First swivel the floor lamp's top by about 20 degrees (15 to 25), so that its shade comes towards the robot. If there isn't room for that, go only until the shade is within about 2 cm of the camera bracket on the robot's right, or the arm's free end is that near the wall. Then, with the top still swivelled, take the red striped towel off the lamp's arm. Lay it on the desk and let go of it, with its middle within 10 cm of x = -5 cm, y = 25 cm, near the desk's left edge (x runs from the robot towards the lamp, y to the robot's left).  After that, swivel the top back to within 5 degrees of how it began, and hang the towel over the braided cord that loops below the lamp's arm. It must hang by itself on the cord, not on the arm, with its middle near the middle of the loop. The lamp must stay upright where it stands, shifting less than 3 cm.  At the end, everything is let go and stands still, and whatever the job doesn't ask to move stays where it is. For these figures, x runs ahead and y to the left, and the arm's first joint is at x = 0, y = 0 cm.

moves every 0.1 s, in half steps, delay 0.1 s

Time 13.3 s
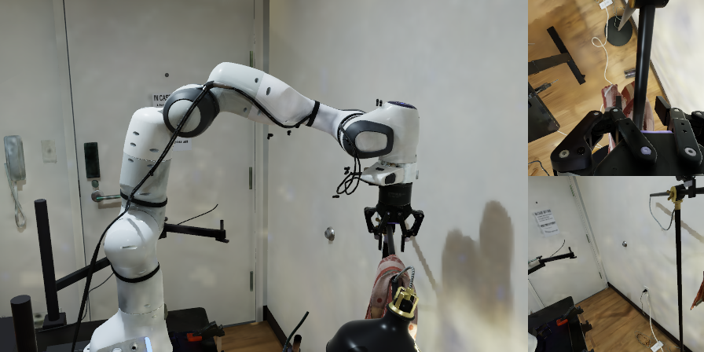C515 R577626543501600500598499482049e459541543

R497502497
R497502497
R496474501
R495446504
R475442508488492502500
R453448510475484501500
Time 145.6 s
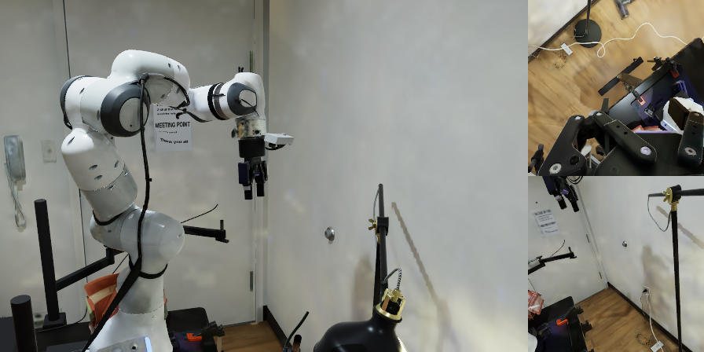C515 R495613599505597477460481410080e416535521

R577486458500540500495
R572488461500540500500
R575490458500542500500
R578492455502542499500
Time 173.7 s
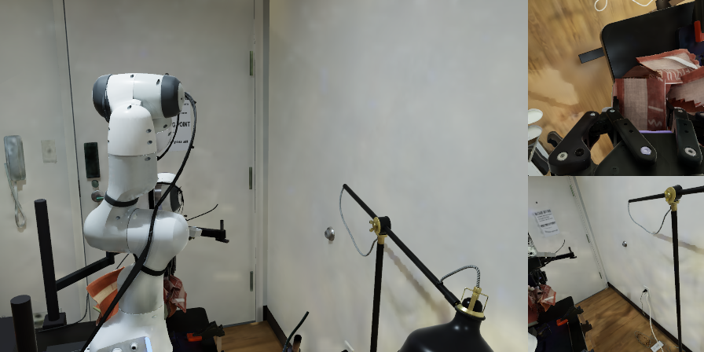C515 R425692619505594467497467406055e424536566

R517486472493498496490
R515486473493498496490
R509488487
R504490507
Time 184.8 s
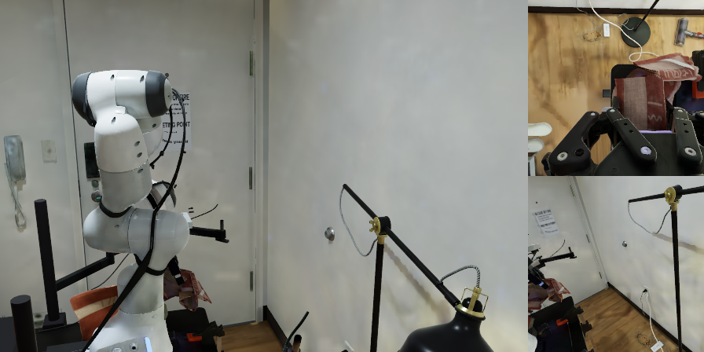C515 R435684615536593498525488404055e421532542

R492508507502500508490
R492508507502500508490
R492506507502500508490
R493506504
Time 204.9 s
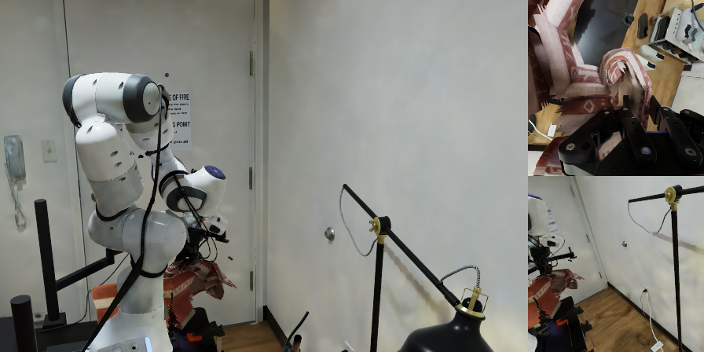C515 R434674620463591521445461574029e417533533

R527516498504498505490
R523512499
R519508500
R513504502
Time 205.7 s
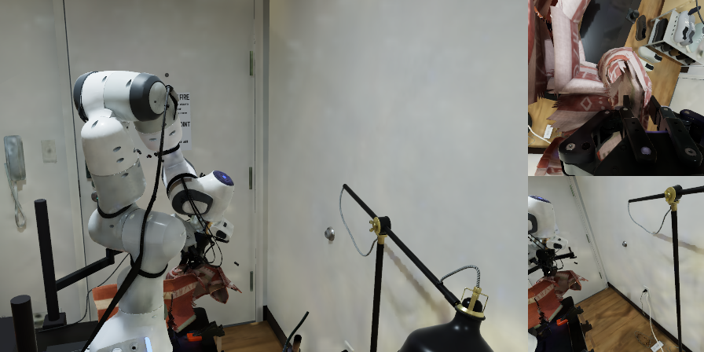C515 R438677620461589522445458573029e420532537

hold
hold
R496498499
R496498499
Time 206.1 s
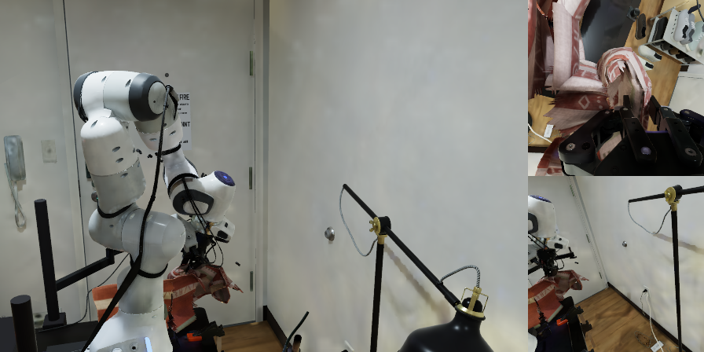C515 R438677620461589522446458573029e420532537

R496498499
hold
hold
hold
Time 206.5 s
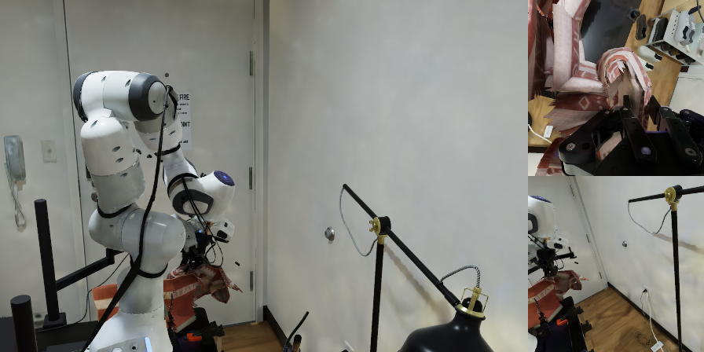C515 R438677620461589522445458572029e420532537

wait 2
R486492496495498497490
R472486490490494495490
R460484485487492491490
R454484480484490490490
R457490475486490496490
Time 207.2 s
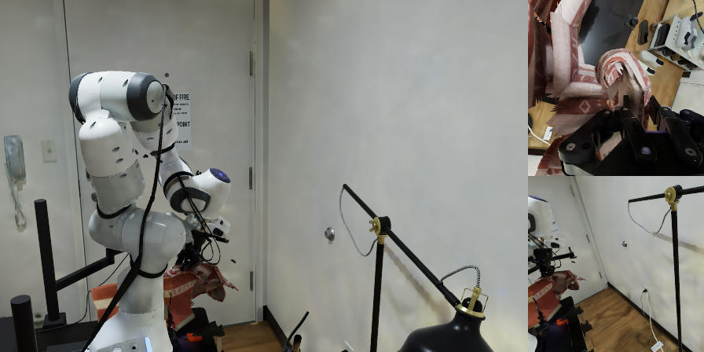C515 R434676620460590518442461572029e418533536

R460498471488490502490
R463506469490490507490
R468510470492490507490
R472512475492490507490
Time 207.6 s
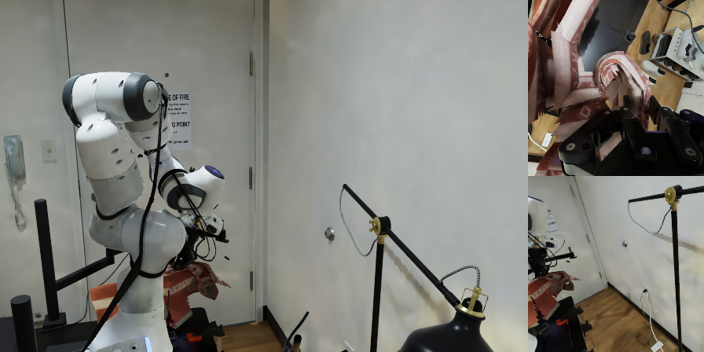C515 R428674618457590512440462571029e416533535

R479512479495490504490
R482514481495490504490
R482516482495490504490
R482516482495490506490
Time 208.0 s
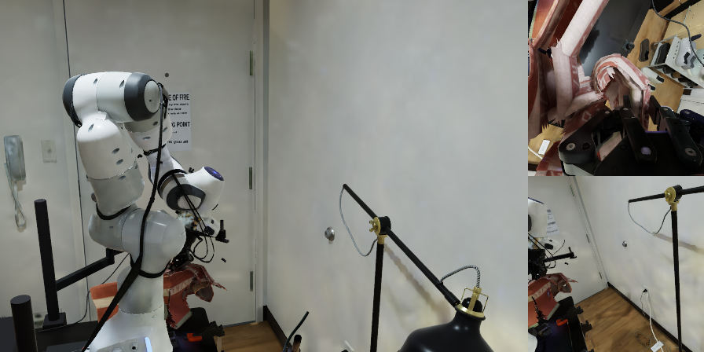C515 R425675616455589509439462570029e416533535

R480516483495490506490
R484514488497492505490e506498521
R489512491497494503490e505498517
R493508496
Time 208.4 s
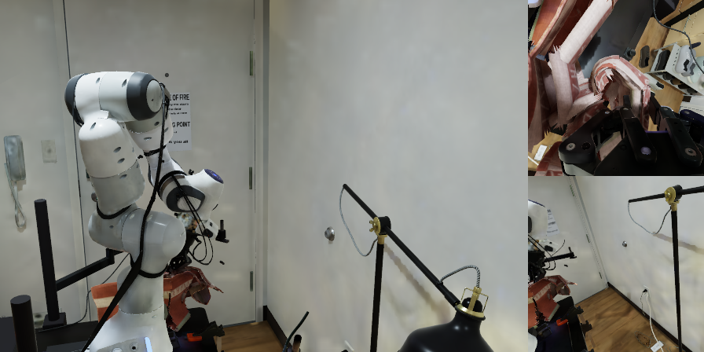C515 R423676614452588506438461568029e417533536

R497506497
R499506498
R500506500
R500504500
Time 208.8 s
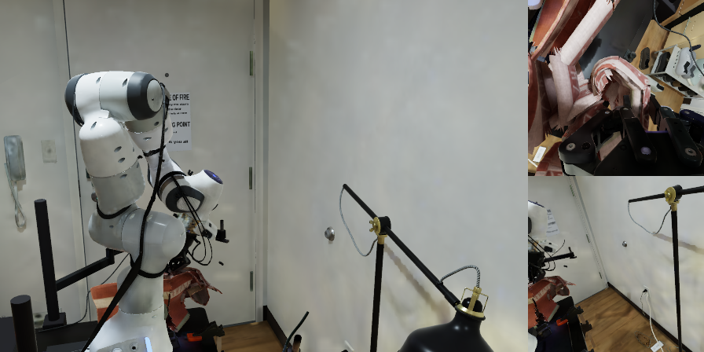C515 R422677614452588505437462568029e417533537

hold
hold
hold
hold
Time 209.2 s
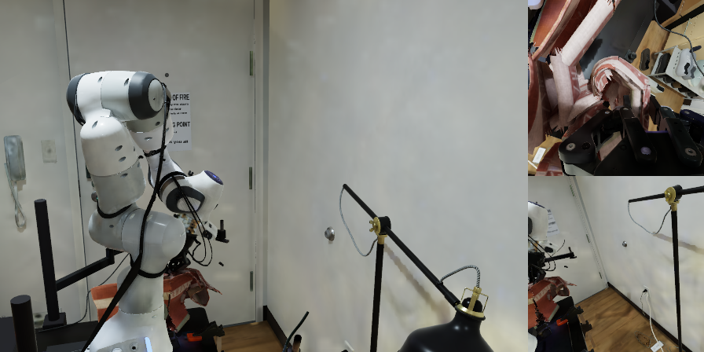C515 R422677614452587505437462568029e418533538

hold
hold
hold
R500502500500500500514
R498502501
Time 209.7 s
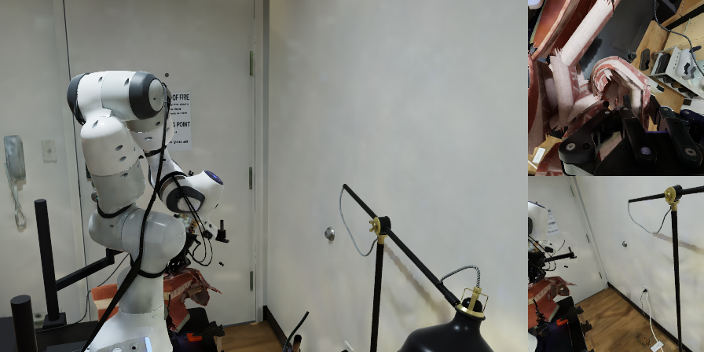C515 R422677614451587504437462568029e418532538

R494502502500500500513
R493504504500500500506
R490504507500500500509
R488504510500500500510
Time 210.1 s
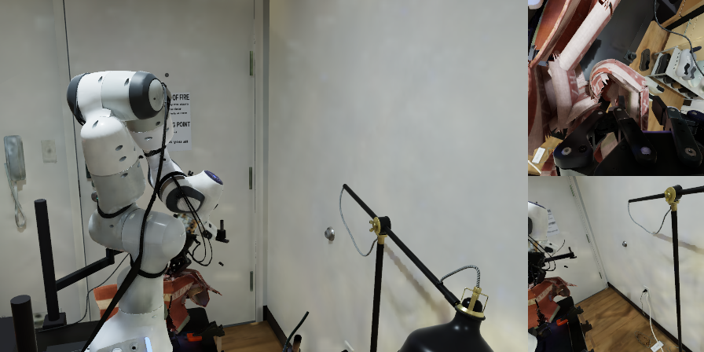C515 R421677614451587504437462568043e418532538

R488502510500500500519
R488502510502502499510
R490502507502502499508
R491504505
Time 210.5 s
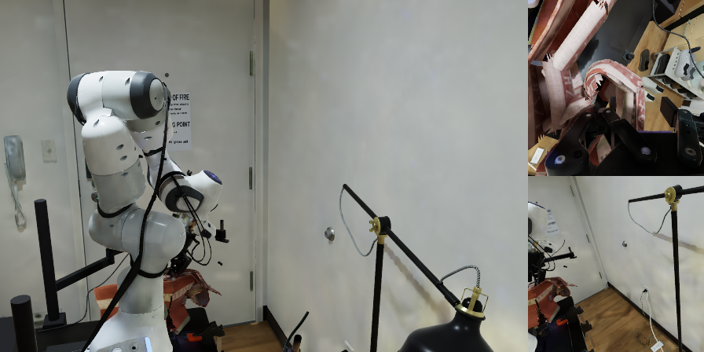C515 R420677615451587504437461567062e418532539

R493504504
R495504504
R495504504
R495504504
R496504501
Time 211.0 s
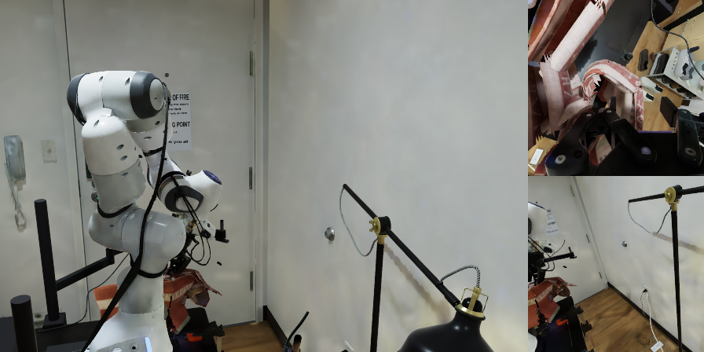C515 R420677615451587505437461568062e418532539

R499504502
R502504499
R504504499
R503502497
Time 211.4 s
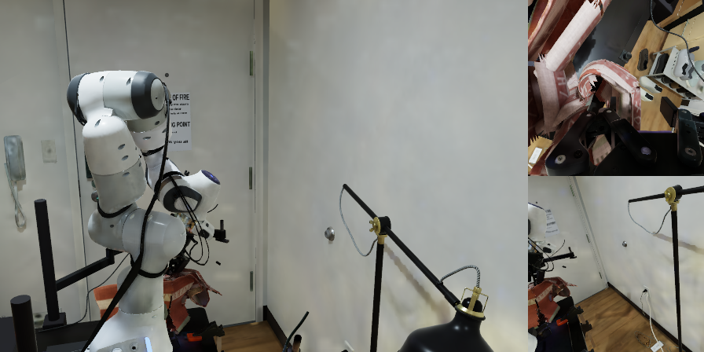C515 R419677616451587505437461567062e418532539

R503502497
R501500496
hold
hold
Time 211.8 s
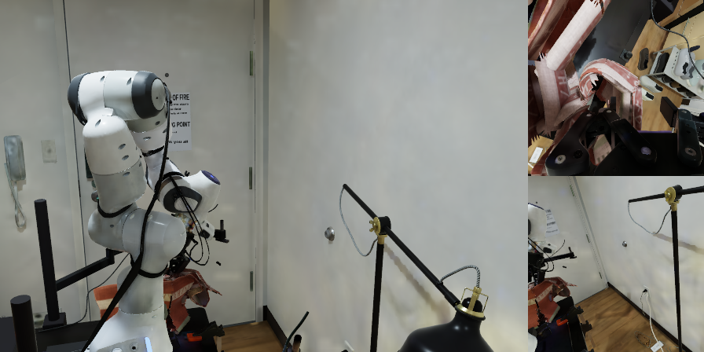C515 R420678616452587505437461567062e418532540

hold
hold
R499504496496502487500
R498508494492502473500
R496512493491504469500
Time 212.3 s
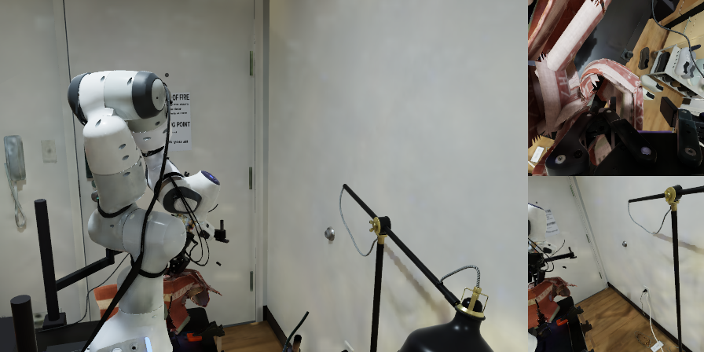C515 R420678616452588505437462568062e418532539

R493512492491502469500
R495514491494500479500
R497516490493500485500
R497518490495500491500
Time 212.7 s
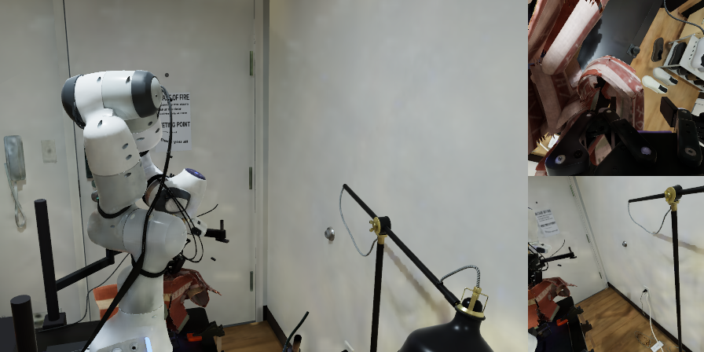C515 R418680616464593503434472570062e416533539

R495520491494500495500
R493520490494500495500
R491524490493500498500
R486530490493500498500
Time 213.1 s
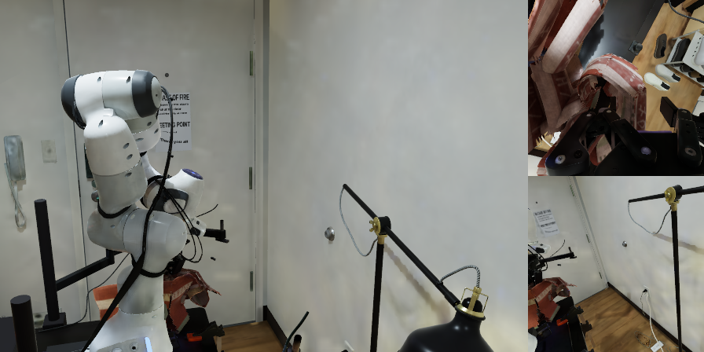C515 R419681616466594504434473570062e416533539

R484530488494500500500
R481528487492500500500
R478528484490498503500
R477528480490498503500
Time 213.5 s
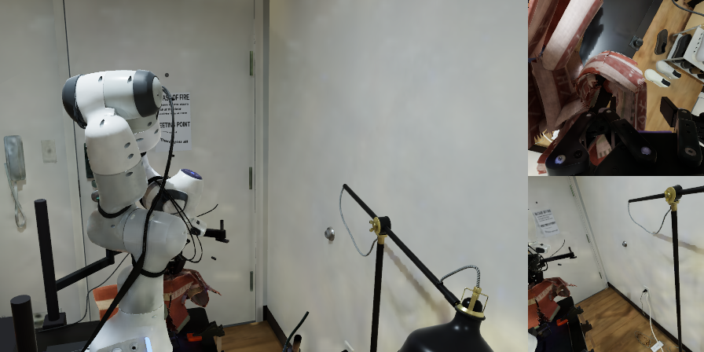C515 R420681617468595506434473570062e416533540

R477528480490498503500
R477526480490498503500
R477528478490498503500
R477528478489498504500
R477528478489496504500
R477528478489496504500
R477528478489496504500
R477528478489496504500
R477528478489496504500
R477528478489496504500
R500500500500500500500
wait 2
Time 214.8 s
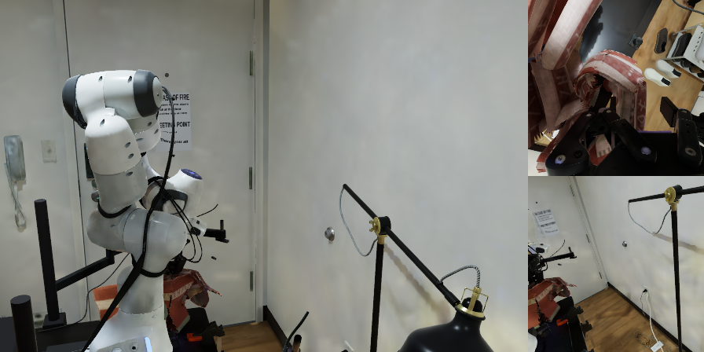C515 R420681618468595507434473570062e416533540

hold
hold
R499502496498500501489
R500504494498500501489
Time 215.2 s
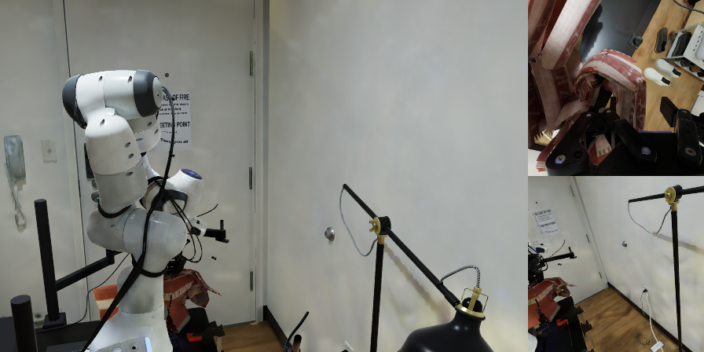C515 R420681618468595507434473570061e416533540

R501506491498500501482
R498510488498498501490
R498510488498498501460
R498512486496498501460
